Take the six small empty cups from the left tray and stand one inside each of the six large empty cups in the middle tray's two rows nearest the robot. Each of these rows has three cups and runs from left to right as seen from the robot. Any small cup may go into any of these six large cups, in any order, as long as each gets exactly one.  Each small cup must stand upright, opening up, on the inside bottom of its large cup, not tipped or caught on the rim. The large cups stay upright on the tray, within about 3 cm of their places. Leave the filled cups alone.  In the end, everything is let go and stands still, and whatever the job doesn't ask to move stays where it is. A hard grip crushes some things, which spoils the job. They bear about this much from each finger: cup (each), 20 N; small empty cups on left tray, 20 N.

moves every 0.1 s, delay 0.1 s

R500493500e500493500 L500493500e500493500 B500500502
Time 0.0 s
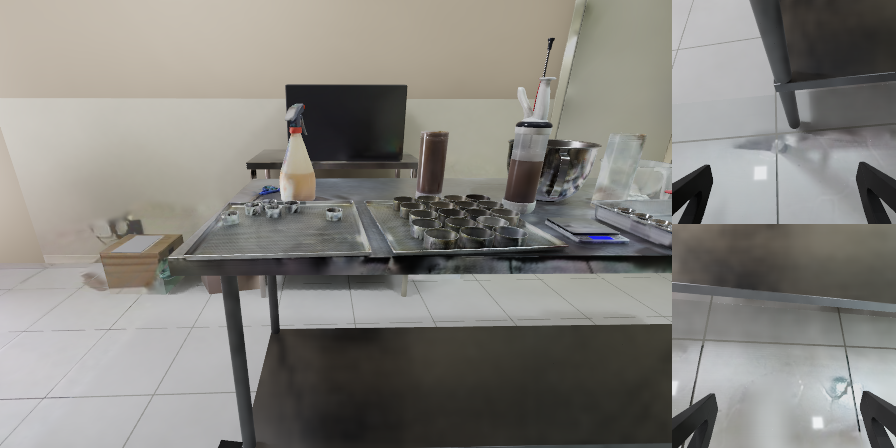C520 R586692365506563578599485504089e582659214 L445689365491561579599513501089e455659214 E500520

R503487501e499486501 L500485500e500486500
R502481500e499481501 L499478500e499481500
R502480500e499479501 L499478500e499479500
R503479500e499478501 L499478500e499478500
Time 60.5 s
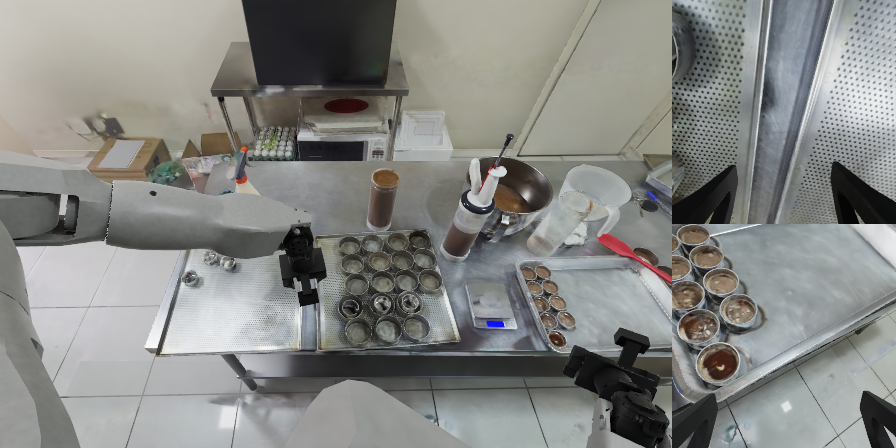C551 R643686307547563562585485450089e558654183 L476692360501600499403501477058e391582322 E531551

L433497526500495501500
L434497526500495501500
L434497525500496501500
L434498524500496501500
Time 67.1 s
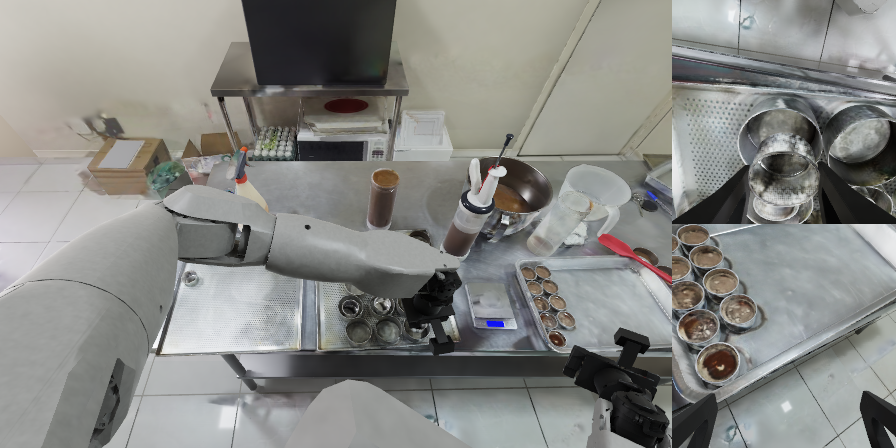C551 R643686307547563562585485450089e558654183 L551694332499600499401499484041e446609333 E531551

L502501501
L502499500
L502497500
L502497500
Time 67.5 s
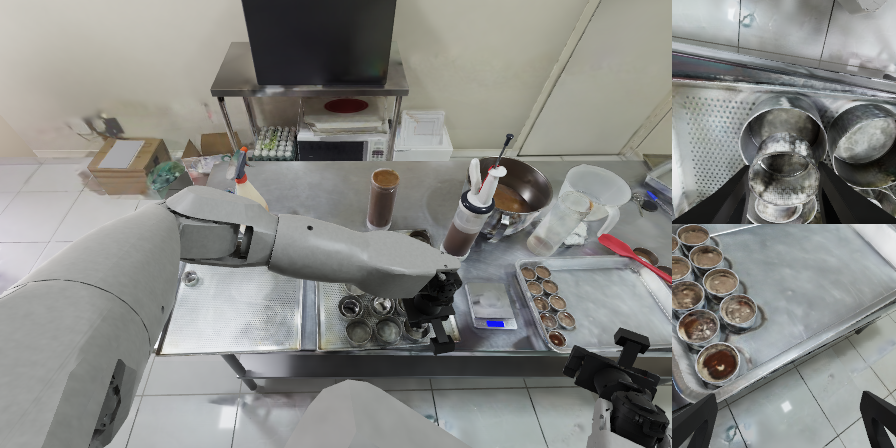C551 R643686307547563562585485450089e558654183 L552694332500600499401500483041e447610333 E531551

L501497501
L501498500
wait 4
L499504500
L499510500501500500500
L499514500
L498517498
L498515497
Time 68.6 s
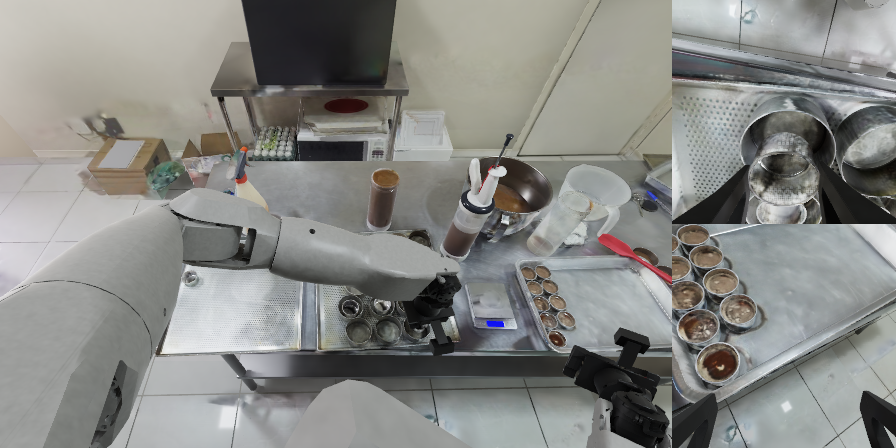C551 R643686307547563562585485450089e558654183 L552699333500600500401500483041e448611332 E531551

L499512498
L500507499
L500505499
L500502499500501500514
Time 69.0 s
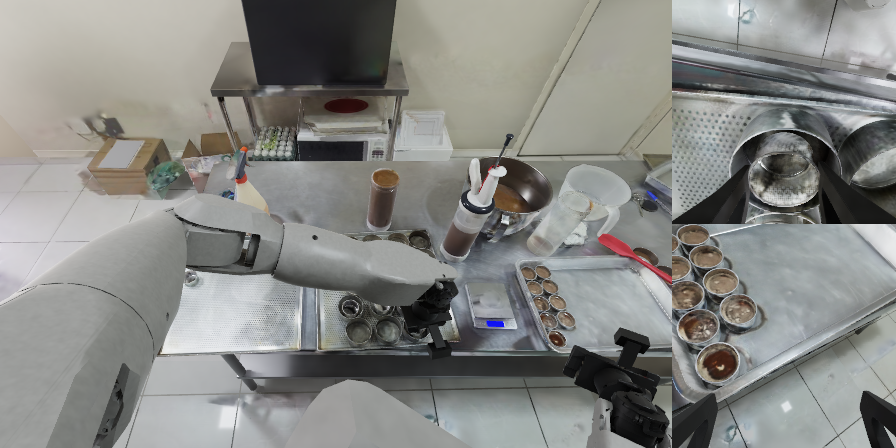C551 R643686307547563562585485450089e558654183 L552702333500600500402500483041e449612331 E531551

L499501499500501500505
hold
hold
hold
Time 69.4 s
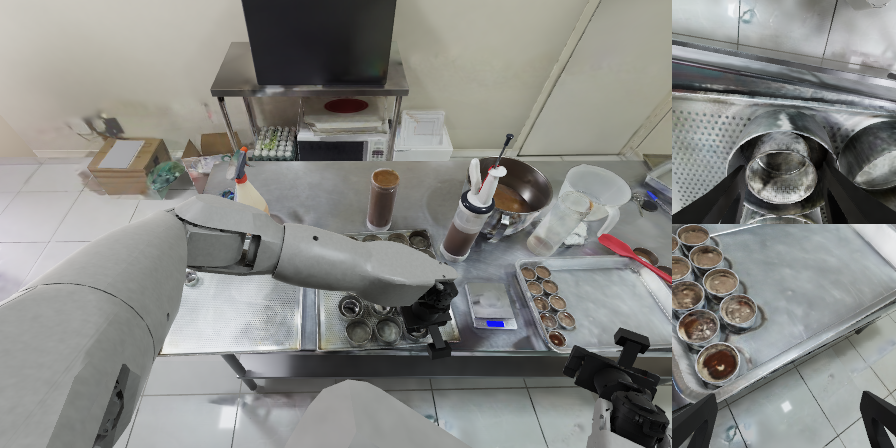C551 R643686307547563562585485450089e558654183 L552702333500600501401500483046e449613331 E531551

hold
hold
L499497499
L500493500
L500488500
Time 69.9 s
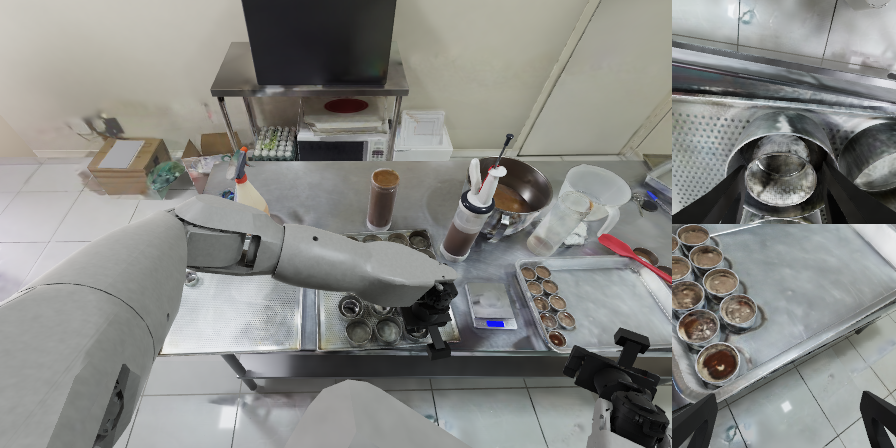C551 R643686307547563562585485450089e558654183 L552703332500600500401500483046e449612331 E531551

L500484501
L494481503
L489477508
L475477514500499500512
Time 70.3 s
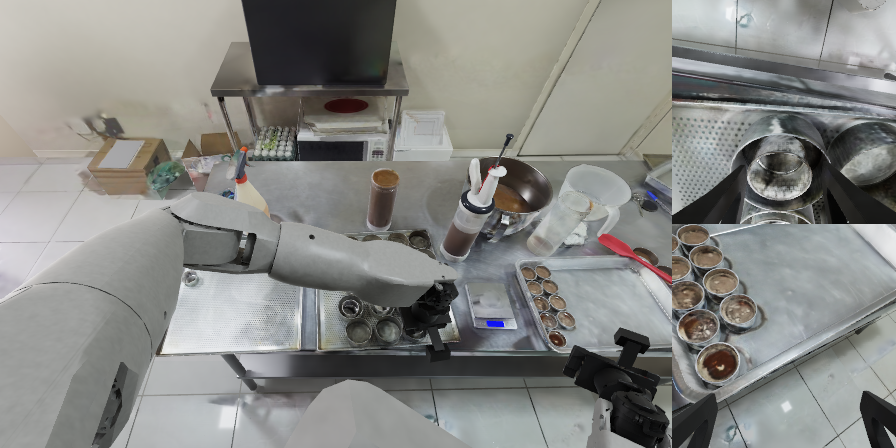C551 R643686307547563562585485450089e558654183 L549698331499600500401499485046e445610332 E531551

L463479519500499500512
L448485523501499500508
L461492519
L458494519
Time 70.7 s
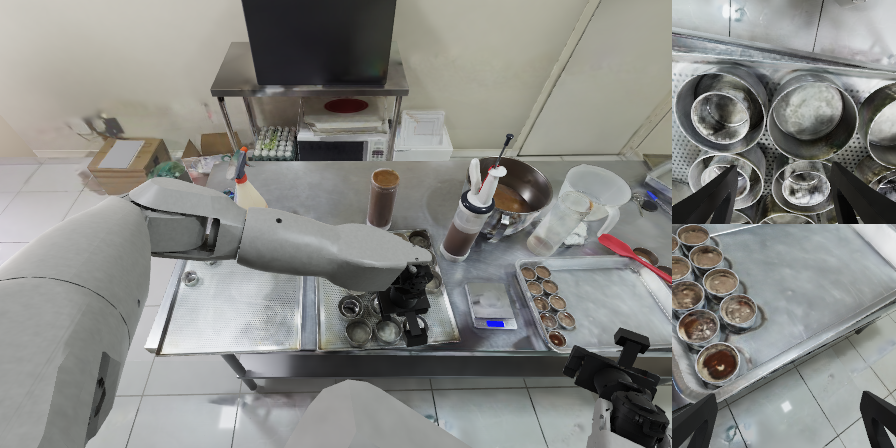C551 R643686307547563562585485450089e558654183 L533692338499600500401499484057e432604333 E531551

L474494510
L462495514
L447497520
L433498525
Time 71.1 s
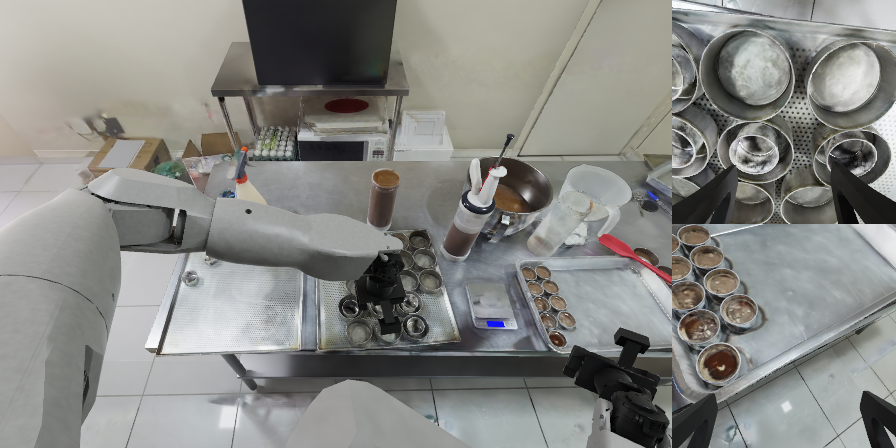C551 R643686307547563562585485450089e558654183 L521691344502600501401502486057e419598332 E531551

L426499527500498502500
L430498525
L433497524
L433497524
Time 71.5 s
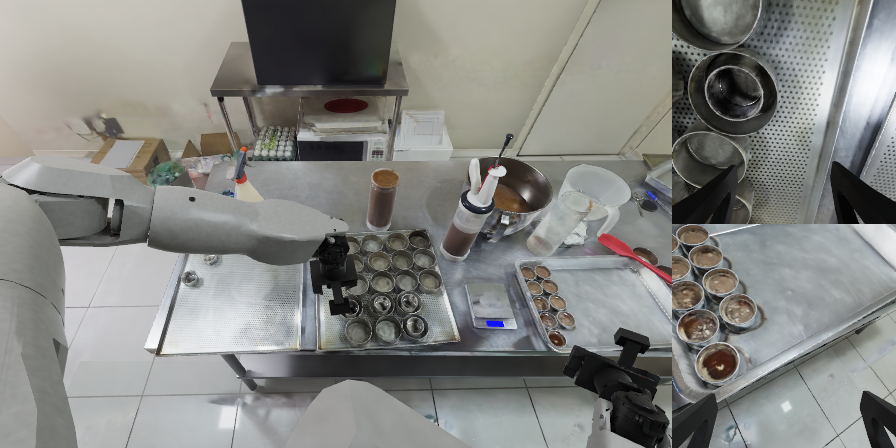C551 R643686307547563562585485450089e558654183 L495691354501600501401501485057e401588327 E531551

L432498524
L431498524
L430498525
L431498525
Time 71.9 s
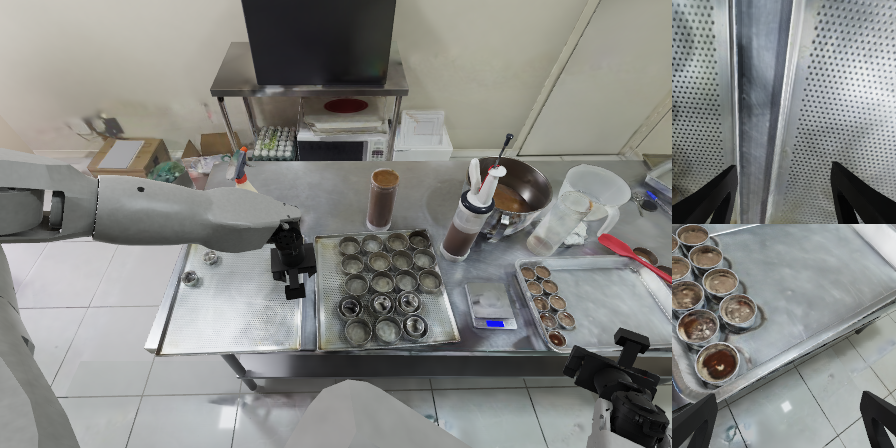C551 R643686307547563562585485450089e558654183 L471691363501600500401501485057e388579321 E531551

L431498525
L432498524
L432498524
L432497524
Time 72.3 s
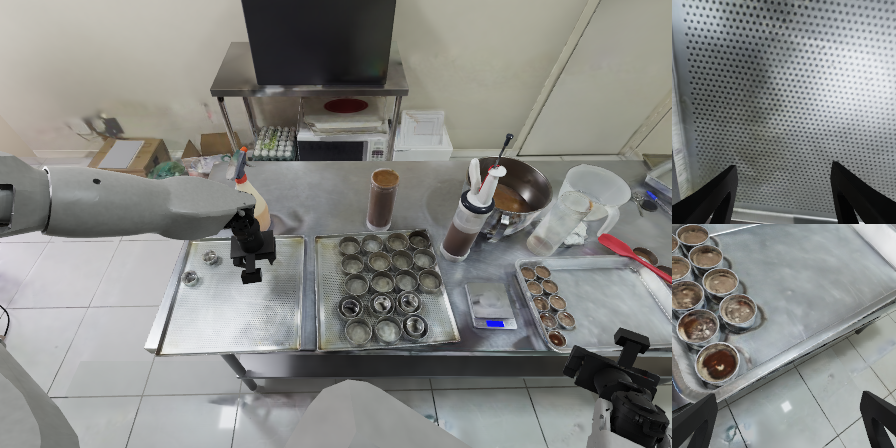C551 R643686307547563562585485450089e558654183 L446691373502600500401502485057e380571315 E531551

L432497524
L438498521
L445500519
L459502514
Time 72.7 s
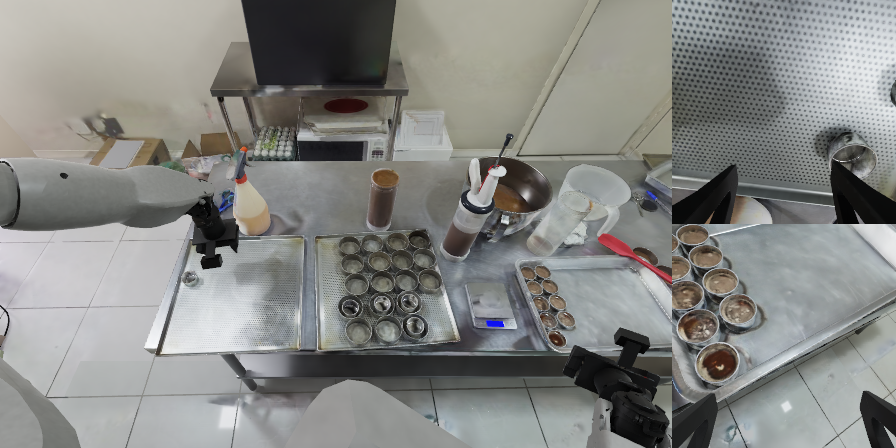C551 R643686307547563562585485450089e558654183 L422691382501600501401501484057e376567312 E531551

L468503511
L480505507
L487507504
L495508502
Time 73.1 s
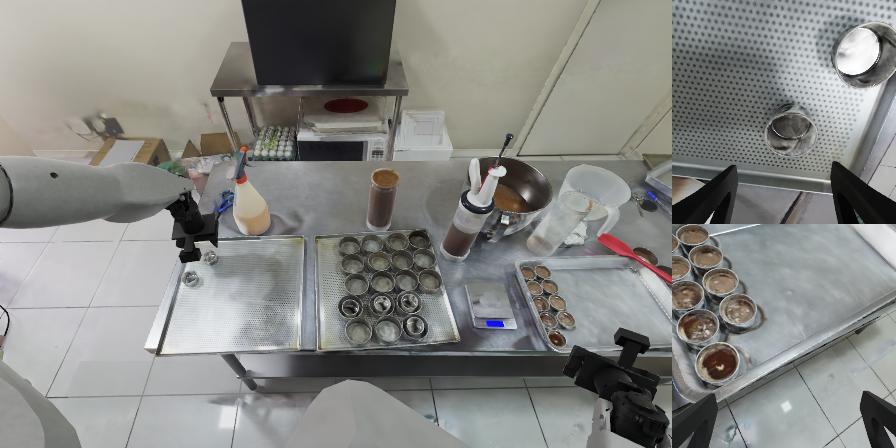C551 R643686307547563562585485450089e558654183 L411693386500600501401500483057e375567311 E531551

L500508500
L501504500
hold
hold
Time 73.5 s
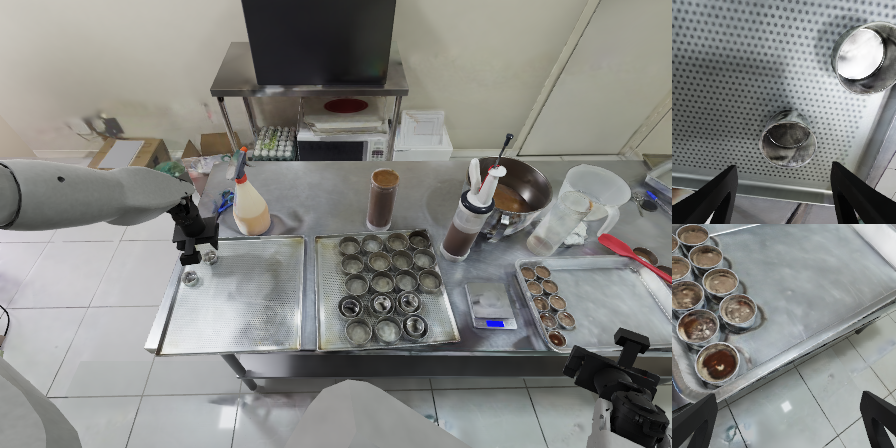C551 R643686307547563562585485450089e558654183 L411695385500600501401500484057e376569312 E531551

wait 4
L499507500
L497514500
L497519498
L499520497
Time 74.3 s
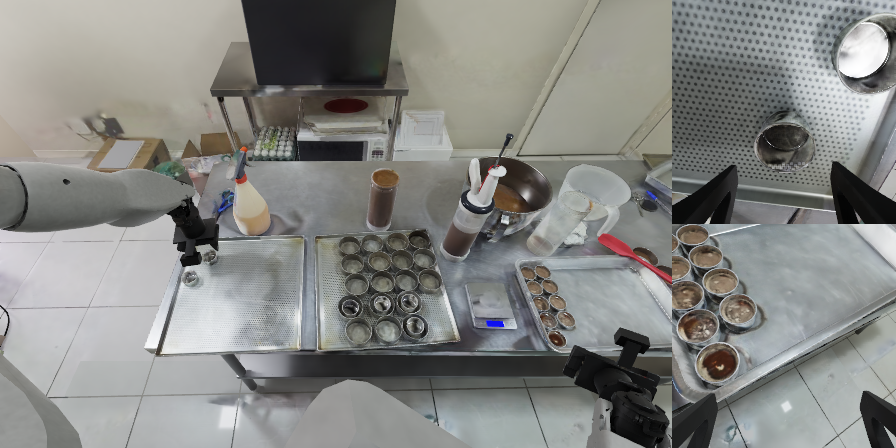C551 R643686307547563562585485450089e558654183 L410699386500600501401500484057e377570313 E531551

L501512499500500500495
L501506500500500500495
L501501500500500500495
L499499500500499500495
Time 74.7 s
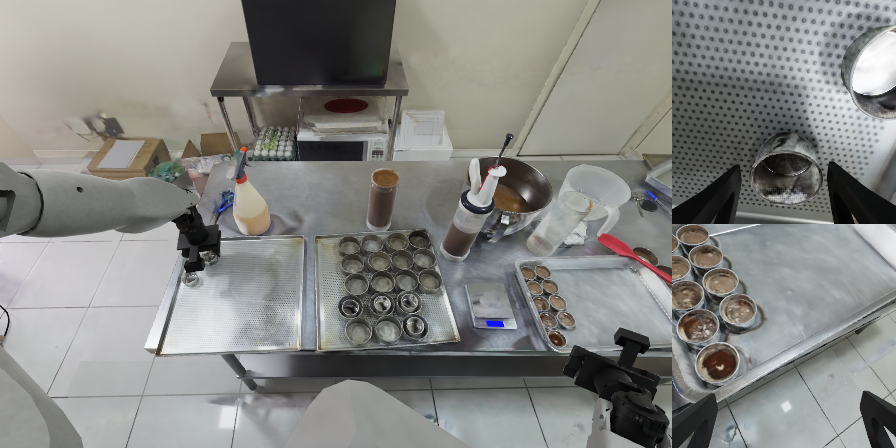C551 R643686307547563562585485450089e558654183 L411703386501600500401501484053e379573314 E531551

L499499500500499500495
L499499500500500500495
L499499500500500500495
L499499500500500500495
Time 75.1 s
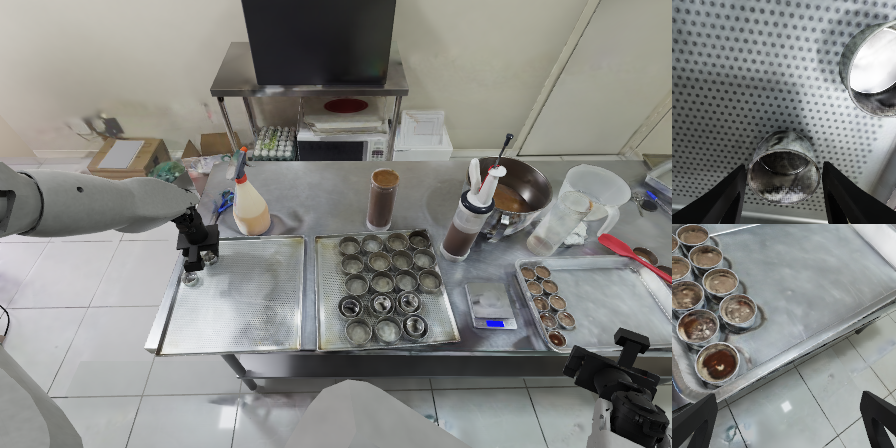C551 R643686307547563562585485450089e558654183 L411703386500600501401501484045e379573314 E531551

L499499499500500500495
L499499500500500500495
L500498500500500500495
L500498500500500500495
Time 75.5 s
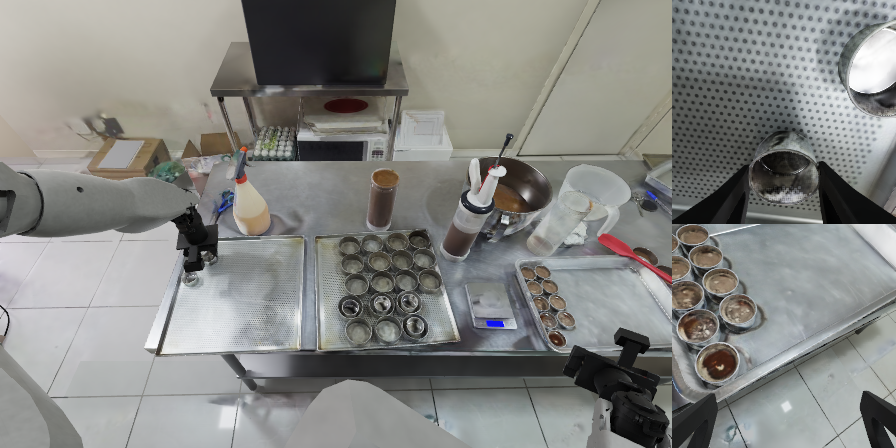C551 R643686307547563562585485450089e558654183 L411703386500600500401501484041e379573314 E531551

L500499500500500500495
L500494500500500500508
L500489500
L500482501
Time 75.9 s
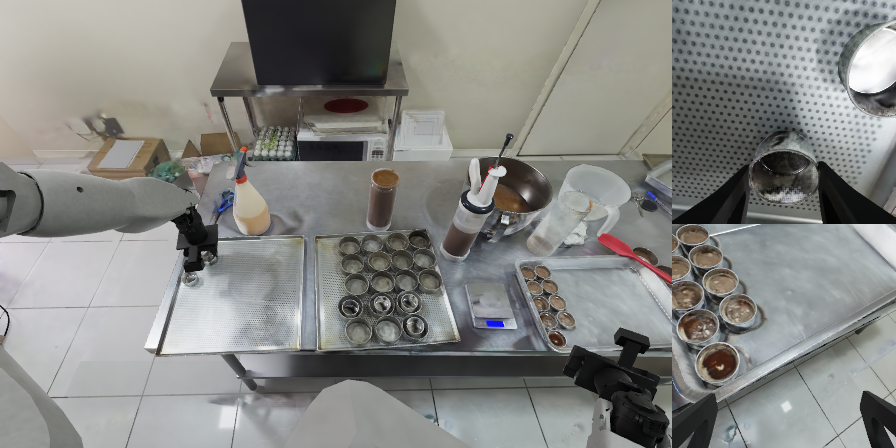C551 R643686307547563562585485450089e558654183 L410703385500600500401500484041e378572313 E531551

L499476501
L505473500
L512471500
L527476493
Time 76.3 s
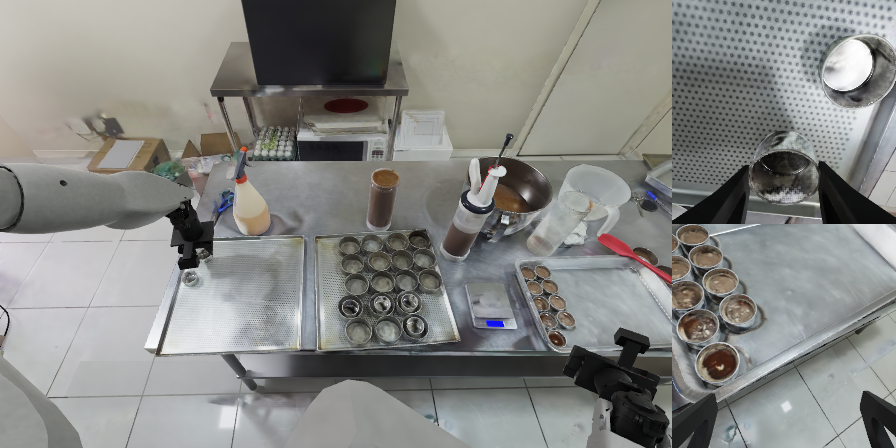C551 R643686307547563562585485450089e558654183 L411695383499600499401499483041e376568312 E531551

L538481488
L552486482
L563490478
L568494476
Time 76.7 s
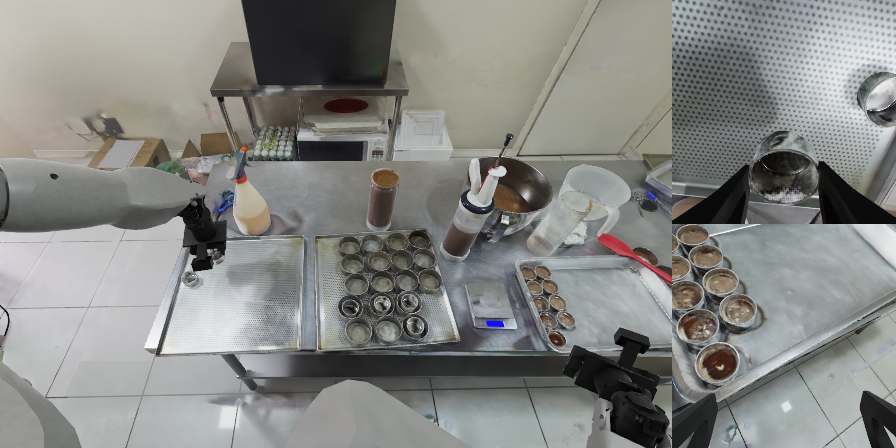C551 R643686307547563562585485450089e558654183 L426690376498600500402498482041e375567311 E531551

L569496475
L568497476
L568497476
L568497476
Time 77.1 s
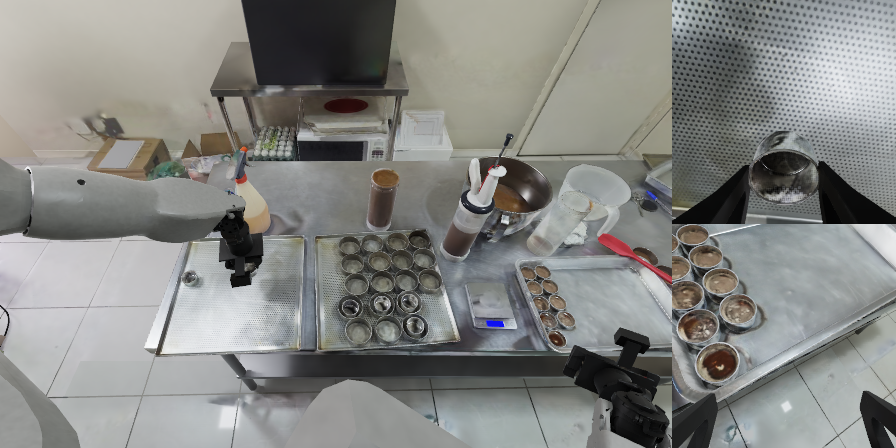C551 R643686307547563562585485450089e558654183 L451690366498600500402498482041e380572316 E531551

L569496475
L569496475
L569497475
L569496475
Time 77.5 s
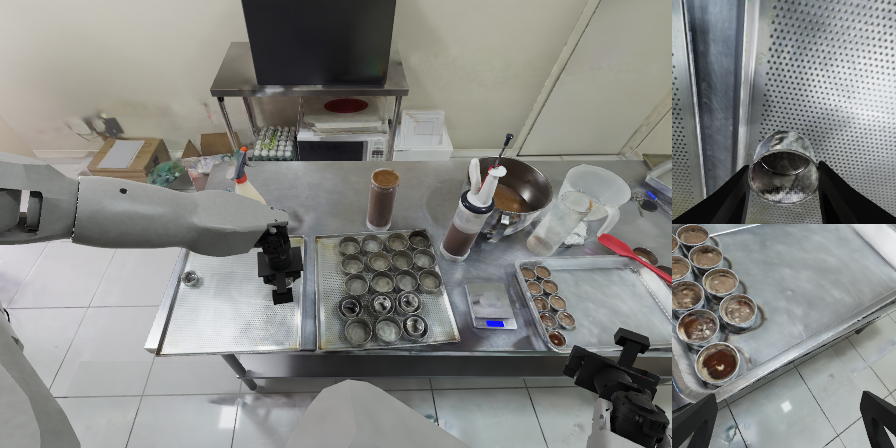C551 R643686307547563562585485450089e558654183 L475690355498600500402498482041e390580322 E531551

L569496474
L569496474
L569496474
L570496474
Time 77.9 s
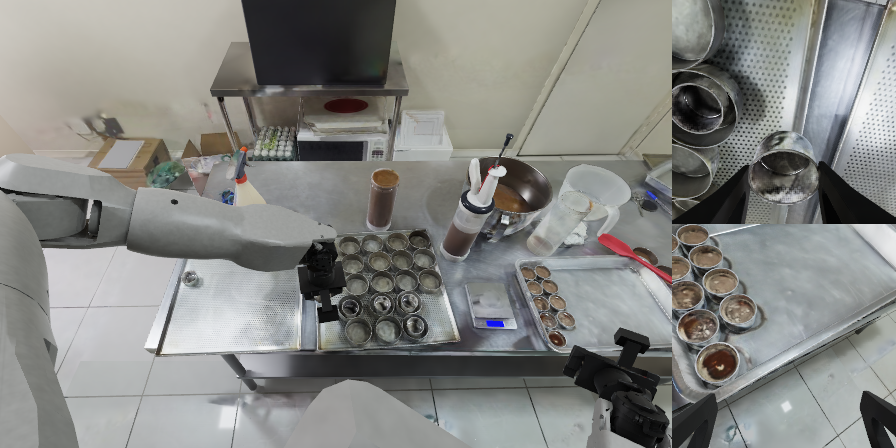C551 R643686307547563562585485450089e558654183 L499691345498600500402498482041e404591327 E531551

L569495473
L563496476e546527508
L556497480e542524505
L543500485
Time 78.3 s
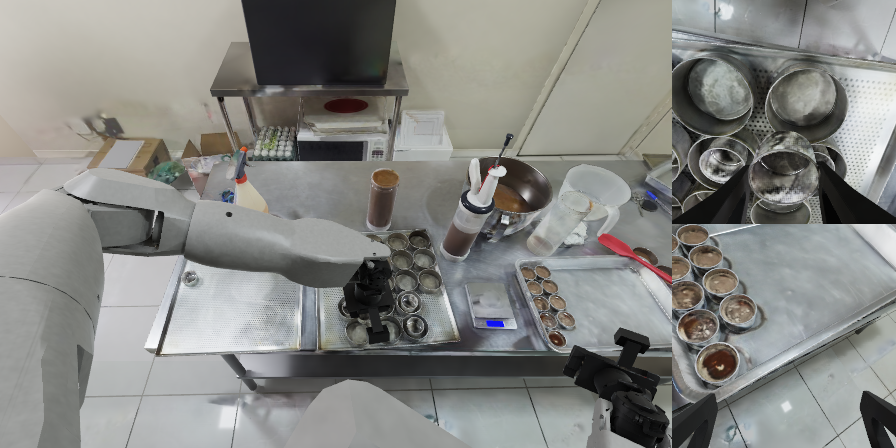C551 R643686307547563562585485450089e558654183 L525688335501600501401501484041e420600331 E531551

L530504485
L519505491
L513506495
L507506498
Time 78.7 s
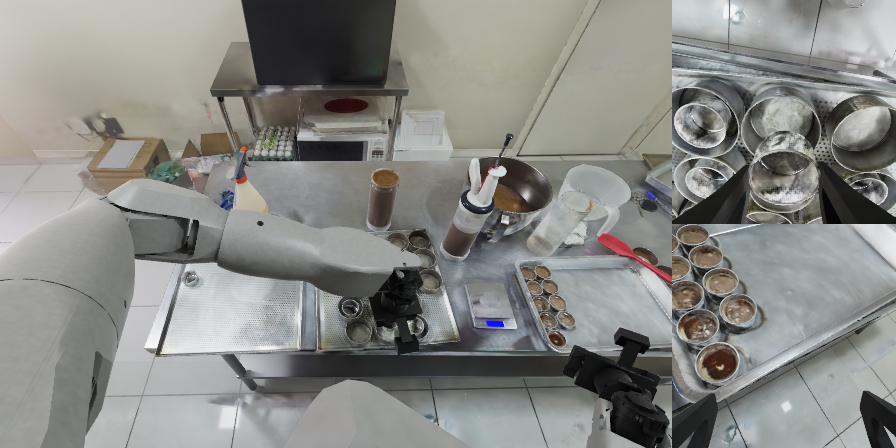C551 R643686307547563562585485450089e558654183 L534691331501600500401501484041e429605332 E531551

L503506499
L501503500
hold
L502498500
